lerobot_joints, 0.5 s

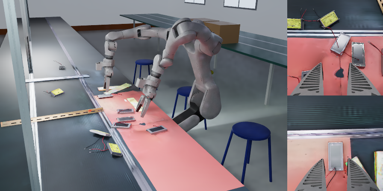R joints 26 -77 -102 -83 115 -75 -23, 490 -475 70, 14 0 -99, -1 -100 0, 71. L joints -55 34 142 -146 -160 -25 55, 413 99 91, 40 1 -91, 1 -100 0, 79. Camera 965 1688 815, -32 -88 -34, -94 34 0
{"right_j1.pos": 25.9, "right_j2.pos": -76.8, "right_j3.pos": -102.0, "right_j4.pos": -82.6, "right_j5.pos": 115.2, "right_j6.pos": -74.6, "right_j7.pos": -23.1, "right_grip.pos": 59, "left_j1.pos": -55.2, "left_j2.pos": 33.6, "left_j3.pos": 142.5, "left_j4.pos": -146.3, "left_j5.pos": -160.4, "left_j6.pos": -24.6, "left_j7.pos": 54.7, "left_grip.pos": 66}

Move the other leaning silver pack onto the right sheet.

{"right_j1.pos": 25.9, "right_j2.pos": -76.8, "right_j3.pos": -102.0, "right_j4.pos": -82.6, "right_j5.pos": 115.2, "right_j6.pos": -74.6, "right_j7.pos": -23.1, "right_grip.pos": 60, "left_j1.pos": -64.6, "left_j2.pos": 39.3, "left_j3.pos": 156.9, "left_j4.pos": -156.4, "left_j5.pos": -156.0, "left_j6.pos": -29.3, "left_j7.pos": 51.7, "left_grip.pos": 73}
